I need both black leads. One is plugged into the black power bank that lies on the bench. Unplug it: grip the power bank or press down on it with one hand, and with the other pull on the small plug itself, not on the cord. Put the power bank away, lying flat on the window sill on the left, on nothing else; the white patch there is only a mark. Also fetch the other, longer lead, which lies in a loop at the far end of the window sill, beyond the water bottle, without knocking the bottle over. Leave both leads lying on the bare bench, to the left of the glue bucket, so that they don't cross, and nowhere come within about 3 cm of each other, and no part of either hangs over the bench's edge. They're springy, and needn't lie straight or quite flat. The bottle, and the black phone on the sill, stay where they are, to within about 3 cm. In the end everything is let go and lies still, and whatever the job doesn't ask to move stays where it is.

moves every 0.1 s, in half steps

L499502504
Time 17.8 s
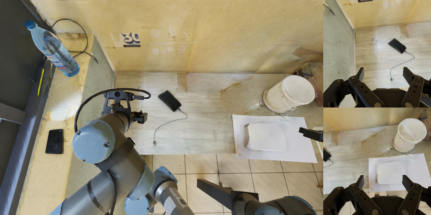C571 R657646278505588547599500489087 L476643295504587549600500491087

L499508515498496495500
L497516531493492491500
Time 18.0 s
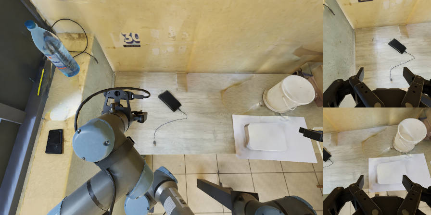C571 R657646278505588547599500489087 L476644297505587548600499492087

L498528548488488485500
L500536564485486482500
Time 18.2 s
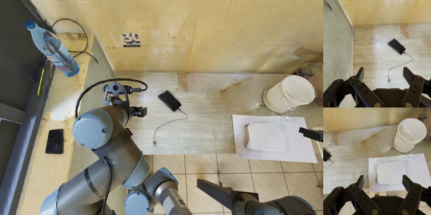C571 R657646278505588547599500489087 L475646301507589545600494496087

L506550579482482479500
L512566591477478477500
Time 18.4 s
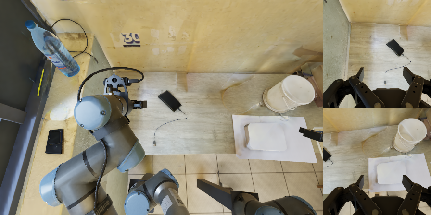C571 R657646278505588547599500489087 L476651308511591540599487502087

L521582601474474478500
L533598608471472481500
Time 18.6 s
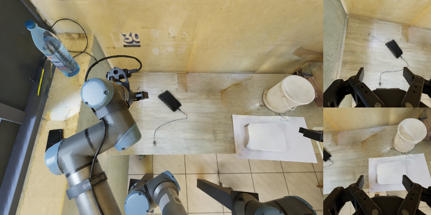C571 R657646278505588547599500489087 L478659317515593533597480512087

L549614611468470482500
L564632612465470485500
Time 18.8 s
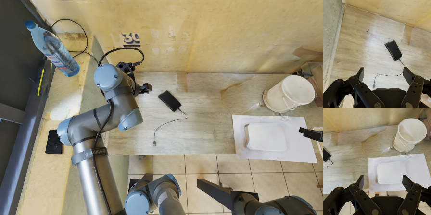C571 R657646278505588547599500489087 L483670327517595525594477523087

L576646606464470487500
L589658596466470494500
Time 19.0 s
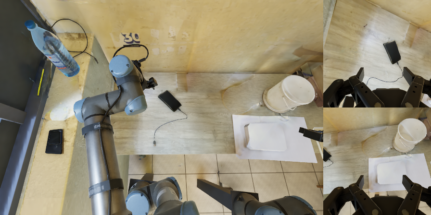C571 R657646278505588547599500489087 L490683337519597516591477535087

L597666584467470497500
L605670570468470501500
